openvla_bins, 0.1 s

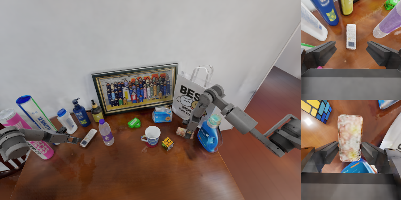R 233 207 909, -4 62 79, 34 -73 59, 55. L -445 223 841, 19 29 94, 94 22 -26, 73. Base. Camera 860, -1 -73 -69

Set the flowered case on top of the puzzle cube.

122 125 119 128 107 108 48 128 128 128 128 128 128 255 128 128 128
